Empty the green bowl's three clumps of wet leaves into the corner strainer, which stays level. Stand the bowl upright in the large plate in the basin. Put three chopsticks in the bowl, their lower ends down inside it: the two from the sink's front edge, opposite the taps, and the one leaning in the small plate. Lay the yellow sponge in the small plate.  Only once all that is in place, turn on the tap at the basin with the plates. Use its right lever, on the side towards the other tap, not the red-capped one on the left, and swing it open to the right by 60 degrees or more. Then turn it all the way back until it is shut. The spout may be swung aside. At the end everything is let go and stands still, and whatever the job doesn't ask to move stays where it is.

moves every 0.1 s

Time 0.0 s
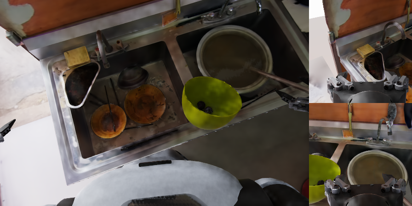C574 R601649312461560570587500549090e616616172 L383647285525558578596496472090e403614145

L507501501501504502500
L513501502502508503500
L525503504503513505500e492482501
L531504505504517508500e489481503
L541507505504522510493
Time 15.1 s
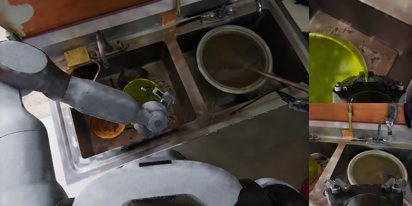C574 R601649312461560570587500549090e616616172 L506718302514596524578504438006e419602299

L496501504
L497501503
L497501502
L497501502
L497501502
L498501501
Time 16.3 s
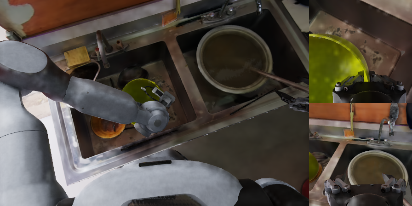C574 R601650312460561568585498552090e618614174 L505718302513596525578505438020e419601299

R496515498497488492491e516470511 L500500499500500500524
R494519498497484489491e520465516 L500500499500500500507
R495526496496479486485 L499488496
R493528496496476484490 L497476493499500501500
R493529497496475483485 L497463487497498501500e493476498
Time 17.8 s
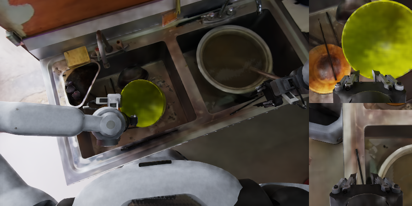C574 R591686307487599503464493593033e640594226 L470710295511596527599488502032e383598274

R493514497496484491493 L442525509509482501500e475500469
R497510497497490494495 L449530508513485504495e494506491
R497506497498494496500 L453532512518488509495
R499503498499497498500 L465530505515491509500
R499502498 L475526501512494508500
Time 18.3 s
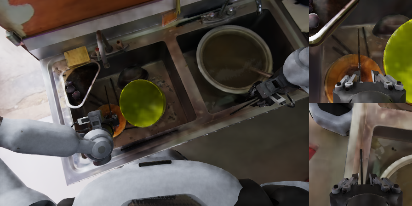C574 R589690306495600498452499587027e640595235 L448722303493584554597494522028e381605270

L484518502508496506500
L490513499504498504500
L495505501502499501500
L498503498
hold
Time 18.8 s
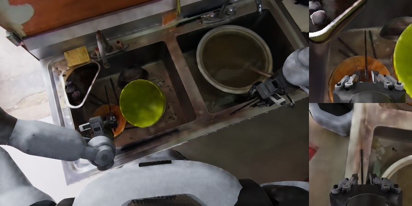C574 R589690306495600498451500587027e640595235 L444726303488580558597497525028e384610274

hold
hold
R499512499 L500510506
R499524498 L499518513
R499527496 L499520517
R500525497 L499519517
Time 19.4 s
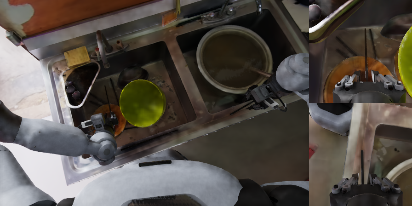C574 R589699306495600498451499587027e639595237 L443733308488580558597497525028e385613274

R500517498 L499515513
R500511499 L499511510
R500506501 L500507506
R500505500 L500505504
R501504500 L501502502501501500473e505498506
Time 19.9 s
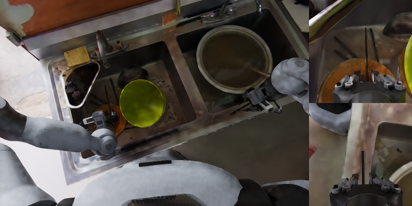C574 R589703305495600497451500587027e639595239 L443737311488580558597497525022e387615275

R500503500 L502501501500501500473e506497507
R500501501500500500473 L501500501500501500484
R500501501500500500473 L501499502500500500495
R500500501500500500483 L498488499500500500495
R500500500500500500494 L496477498500501500495
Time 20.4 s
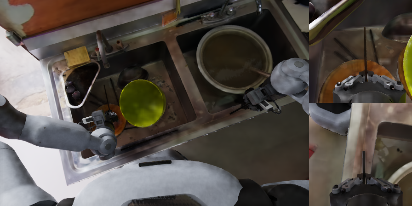C574 R589704305495600497451500587006e639595239 L442735311488580559597497524006e386612275

R499493500500500500494 L495469488499504501495
R498485499500500500494 L496467479498507502495
R491481497 L498475478498507501495
R484482494 L498483483498505500495e486487485
R485487494 L499492491e491495489
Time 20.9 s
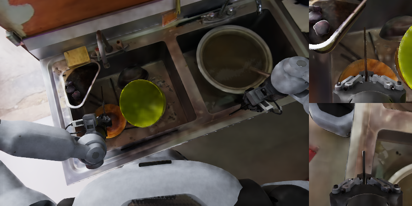C574 R585698303495600497451500587006e639595238 L440723304491581558599500515006e380602270

R490491497 L501496497
R496495499 L502498499
R498497501 L502499500
R499498501
R499498501
R499498501
R499498501
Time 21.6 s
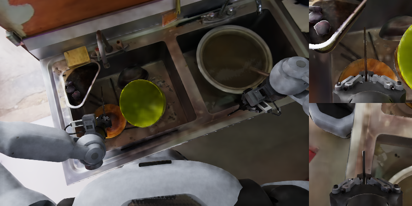C574 R583696302495600497451500587006e639595237 L440723303492581557599499515006e379602269

hold
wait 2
L504495498502504499495
L507491497504507498495
L511485492506512496495
L515480491507517494495
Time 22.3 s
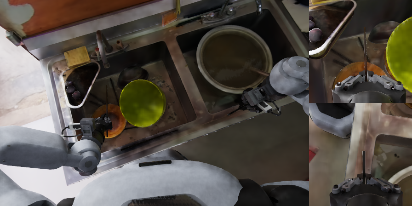C574 R583696302495600497451500587006e639595237 L445717303505577564600494499006e376599265

L517482486504523496495e478480465
L519485485503527499495e481476465
L517496485497527504495
L514506485492526509495
L516506494490523515495
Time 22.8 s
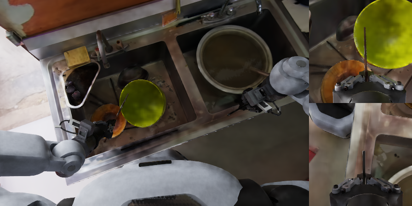C574 R583696302495600497451500587006e639595237 L455715294529582550589497454006e375587261

L516506498489520520495
L522498507491515523495e547489558
L522495512491510526495e560498561
L527494514492507526495
L525494519494506526495
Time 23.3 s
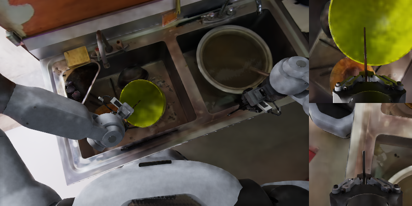C574 R583696302495600497451500587006e639595237 L462716295493596527573523435006e402583289

L525499514493504521495
L525504512494503517495
L520513506494501511495e541522517
L518520502495500505495e522529509
R489496498499498502494 L508521500497499502495
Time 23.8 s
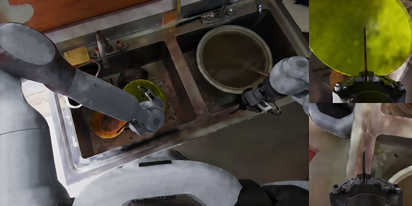C574 R583696302494600497451500587006e639595238 L472720297473595516564531429006e427590301

R478491495499495504494 L504518501
R462485493498491508494 L500510502500500500514
R451480490497489510494 L499504501500499500514
R446478491498487511494 L499501502500499500511
R444479490498487511494 L499501502e496504499
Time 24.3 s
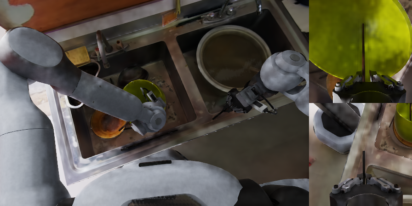C574 R560687297480597490437495578006e638595245 L473724297472595516564530429018e428593302

R443481489498488509494 L502490500e496497499
R442482489499488508494e490490540 L505479498
R441485489499489506494e485486546 L500473503505499496505
R444488488499491503494 L492475509509498492505
R441490487500491502494 L477482514513496487510
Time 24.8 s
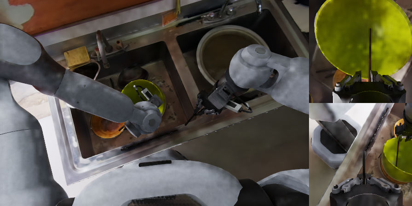C574 R530679291471594483426489566006e630591267 L472714301480595525568532434023e418587297

R441491487501492502494 L469489518516495483508
R440491487501492502494 L459493518517494482513
R441492486501492502494 L458492520517493482509
R441492487501492501494e449489554 L454489523515497485514
R441492488501492501494e443488550 L452486528515501487510
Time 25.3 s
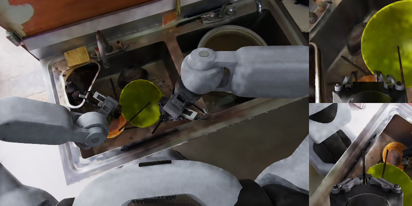C574 R499674284471594480418486555006e609589294 L454707315509584554581526447042e383583272

R440496492500494501494 L450482532513504491515
R439500494498496502494 L449481534510507495510
R443514502494502503494 L449477540510509497514e472491434
R447526510491507503494 L448477541509510498510e478497441
R459540518487513502494e470528513 L447480541505510500515
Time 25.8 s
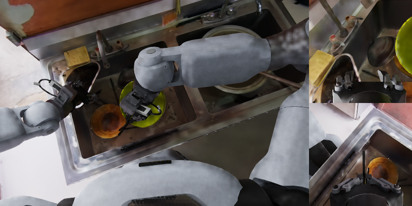C574 R471680284466590472420488558006e584594310 L433697331529573563572526436062e367577242

R469547523485516502494e479529507 L447480543503510501511
R481546524487515500494 L445482545500510501516
R484539520489513500494 L443486544497510502511e504494510
R489526513493509501494 L448487541497509503514e507495519
R494518509496506500494e491497503 L455489537497508503509
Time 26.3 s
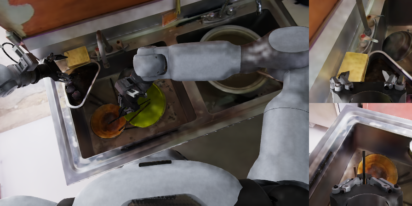C574 R461697292457583464434499575006e578607312 L411690350541575552557523421084e368573242

R496508503498502500494e490485505 L468494525497505502508
R500504504 L477496518498502502500
R501502501 L489499507
L495499504
hold
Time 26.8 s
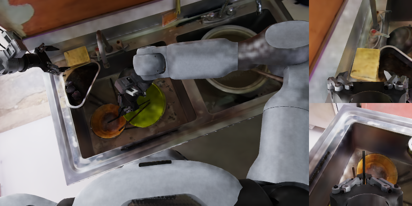C574 R461698293457583463435500576006e575604313 L403689355541577548554522419089e371572250

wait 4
R499510500 L506507506500501500500
R498520500500501499494 L512514512
R499530499 L516520516500502500500
R499535499e485505503 L517522517
R500531500500501499494e485500504 L512518512
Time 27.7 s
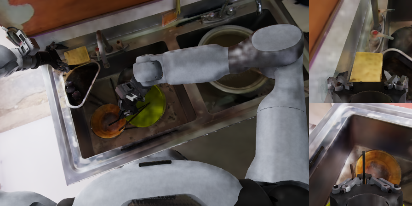C574 R459710292457583464436500577006e571607313 L410696362543577547552522417089e375576259

R502525502 L508513507500501500500
R501517502 L504510505
R501514500 L504509504
R501508500500500499514e492493503 L504508503
R500504500500500499513e491488503 L504507502
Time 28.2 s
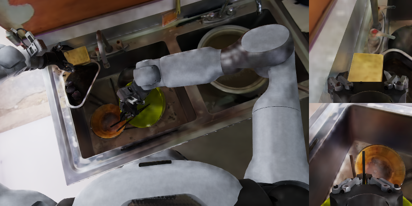C574 R459717292458583464436501577011e568607314 L413701364543577547551522417089e377578264

R501501502500500500511 L502504498496503500500
R501501503 L501502494493506499500
R506492506 L499499494492506499500
R510483508e507480501 L498500492491506498500
R517473504501504500500e520473498 L498500495493505499500
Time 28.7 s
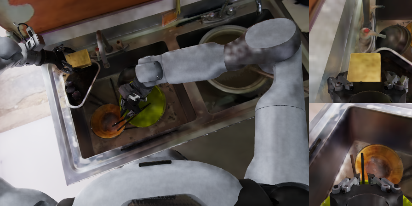C574 R462713294457583465437501578018e570602314 L414702359550581531543508410089e380579268

R524470497501508499500 L497500498496503500500
R530471478500513498500 L499500499498501500471e500504501
R530472465501516498500 L499500501500500500471
R527471452502513494505 L499501500500500500480
R523470450504510491505e513477494 L499502499500500500491
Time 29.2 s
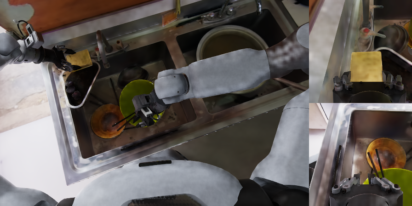C574 R477699283457588480460502592021e587592309 L414702359551581528541506409071e380580269

R515471455505506491505e492472502 L499493498500500500490
R514478460505503490500 L499485497500500500490
R507485473503501493500 L501477495
R506491484503500495500e473466503 L503475493
R503497495502501498500e481473500 L504480493
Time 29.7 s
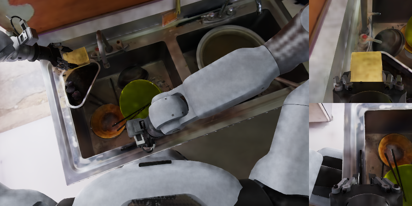C574 R481691268467594488466501594024e578577310 L414693357550582529541506409071e378575265

R502499498 L504486495
R502501501 L502494496
Re495493499 L501498498
Re495493499
hold
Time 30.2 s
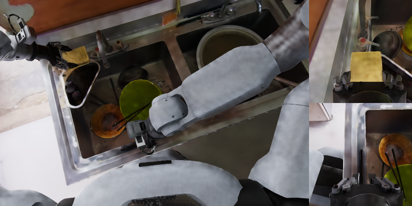C574 R482691268468594488466500594024e575572310 L415691356551581528541506409071e377573262

hold
hold
R496511497 L508497490502500501490
R492522495 L515495480505500502490
R492526493e466503508 L529492464508500501490
R492524495e464496506 L538490453509499501490
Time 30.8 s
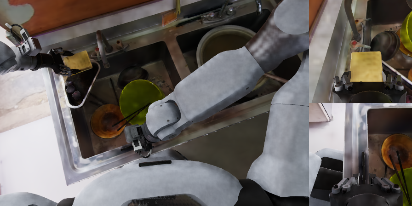C574 R479699266467594488466500594024e567575312 L420689347546581537542517411071e372572250

R497517500 L544493444509497499490
R498511501 L545496442509496498490e475524433
R498507500e487496500 L541504439506494497490e478540430
R498505500e487493500 L540507440505492495490
R500503503 L530518442502491496490
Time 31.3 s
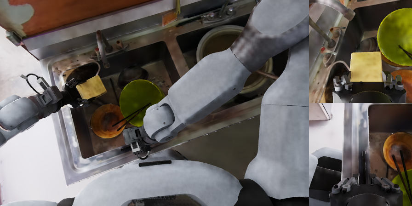C574 R478703265468594488466501594024e559574313 L436692319541575552553527420071e362587217

R499503502 L523527444499490497490
R499502501500500500475 L510537455495489499490
R499501501500500500475 L499545461492489501490e504515487
R500501501500500500485 L494553471491492503490e502515503
R500500500500500500494 L497558475490494504490
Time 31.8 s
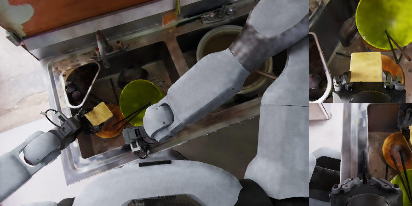C574 R478704266468594488466500594006e559574313 L438714298530581550565521427071e366611197

R500492500500500500494 L504555490493496504490
R500484500500500500494e500482495 L515551499495499502490
R499477501e502475492 L513540504497500501490
R499474501 L507532503
R499479501 L501524502
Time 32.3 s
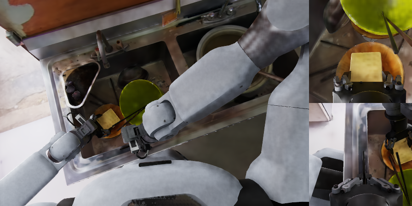C574 R478695266468594488466501594006e560566311 L443735298526585545566518427071e374634196

R499486501 L500519500
R499493500e497489496 L498510500
R499497500e496492497 L499504500e498499505
L499502499e497497504
L498502499
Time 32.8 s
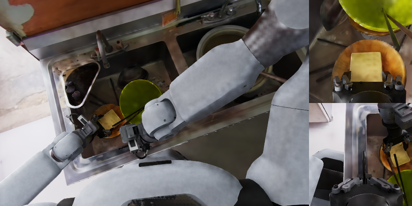C574 R477692266468594488466500594006e561562309 L443738298527585545566518427071e374636197

L498501499
L498501499
L498501500
L498501500
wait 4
L500500500499500500516
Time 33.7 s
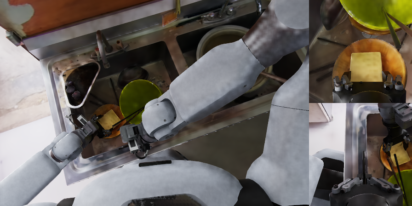C574 R477692266468594488466500594006e561562309 L442738298526585545566518427072e374635197

L500500500499500500516
L500500500500500500512
hold
L499489497
L498477496
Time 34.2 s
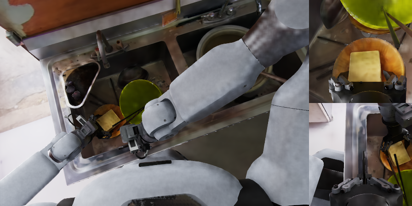C574 R477692266468594488466500594006e561562309 L442736296526586544566517427085e372630198

R492496506499499503494e501495498 L495463496502502499500
R483492512498497506494e506496498 L492455494504504497500e475439507
R470488526497495511494 L483448495507508494500e469401526
R461485532495495515494 L478446494508512493500
R458492539491495517494 L470450497505512497500
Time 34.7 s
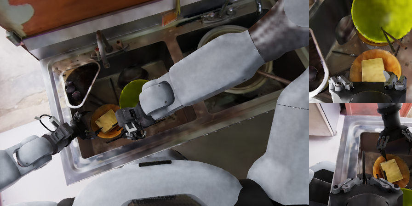C574 R464687273453585476457501590006e565565309 L434712295540577549560519422085e363589212

R458499539487495518494e517548513 L467451497501512499500e525379573
R468513547487497516494e514561514 L457456504498509505500
R475521549487498515494 L453460512496506508500
R490533548492500511494 L459464517496505508500
R502542546496501508494 L463469517496503508500
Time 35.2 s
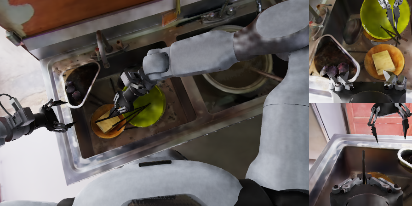C574 R452695292436563456448507585006e569590314 L415691299540583539547518414085e377547231

R511545529498501503494e502543501 L475478512497502505500
R513545520501502500494e502535499 L485485509499502503500
R508533509 L494493504
R506527506 L498497503
R502521503
